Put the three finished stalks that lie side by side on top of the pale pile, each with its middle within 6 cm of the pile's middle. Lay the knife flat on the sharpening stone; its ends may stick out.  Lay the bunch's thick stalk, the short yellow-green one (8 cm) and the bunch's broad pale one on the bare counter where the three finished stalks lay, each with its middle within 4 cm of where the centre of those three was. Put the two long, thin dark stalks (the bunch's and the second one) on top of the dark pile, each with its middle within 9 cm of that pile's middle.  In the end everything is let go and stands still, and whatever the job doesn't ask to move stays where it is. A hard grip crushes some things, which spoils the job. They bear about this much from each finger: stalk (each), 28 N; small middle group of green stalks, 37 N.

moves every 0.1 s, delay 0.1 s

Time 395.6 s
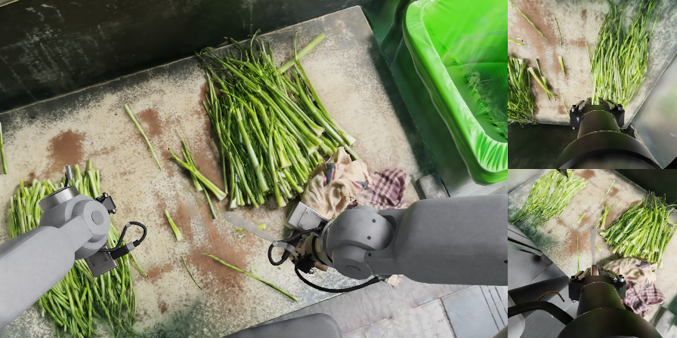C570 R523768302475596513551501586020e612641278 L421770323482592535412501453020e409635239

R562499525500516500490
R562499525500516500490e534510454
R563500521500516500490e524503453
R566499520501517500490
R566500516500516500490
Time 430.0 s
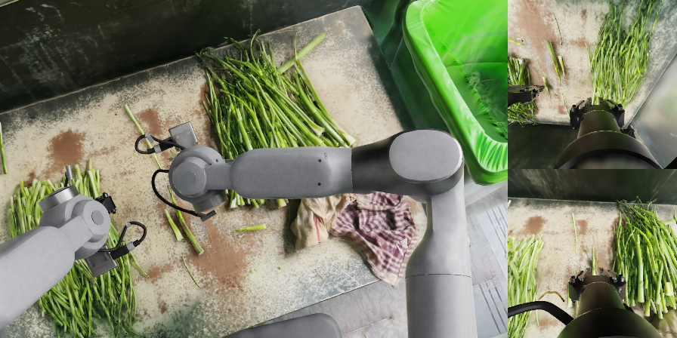C570 R469786344486594530592502538022e566694317 L421770323482592535412501453020e409635239

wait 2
R499508499
R499517499
R501521498
R502518499
R501511500499500499491
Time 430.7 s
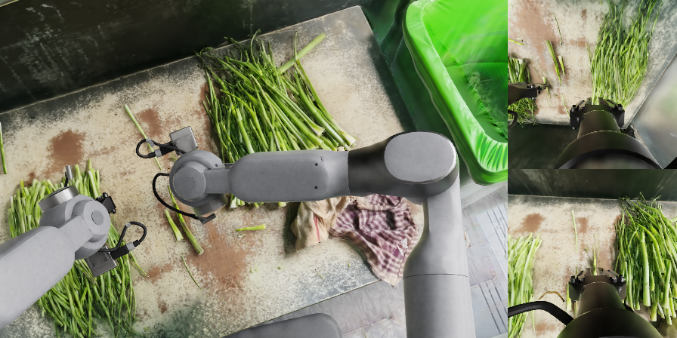C570 R468791344485594530592502539022e565697317 L421770323482592535412501453020e409635239

R502508499499500499491
R502504499500500499493e501507500
R502503499e502506500
R501502499499500500492
R502502499499500500492
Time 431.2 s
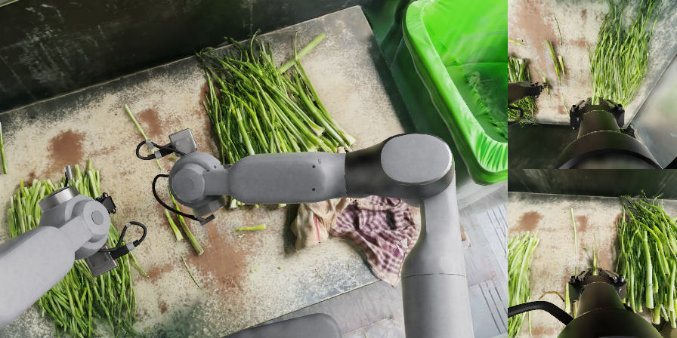C570 R468793345486594530592501539012e565699317 L421770323482592535412501453020e409635239

R502502499
R501502499
hold
hold
R501493499
R501485499
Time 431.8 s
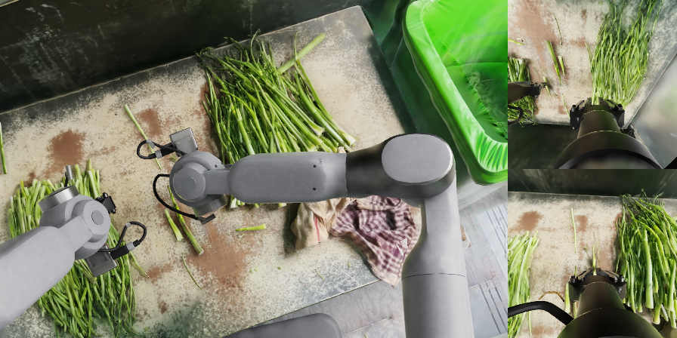C570 R468793344486595529592502538008e565699317 L421770323482592535412501453020e409635239

R499472501
R498463503
R498474503
R498488502
R500498500
